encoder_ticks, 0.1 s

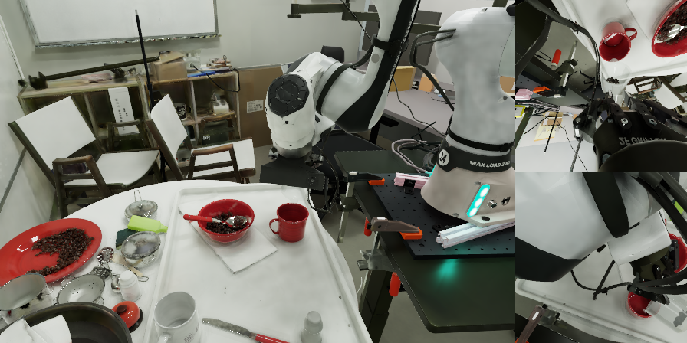R joints 37 20 -40 -151 -50 145 153, 339 -141 221, -19 -62 -76, 96 -29 0, 27. Camera 469 560 626, -3 -86 -51, -100 4 0
2474,2271,1589,326,1478,3696,3784,27

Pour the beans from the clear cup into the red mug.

2535,2391,1648,403,1528,3591,3835,0
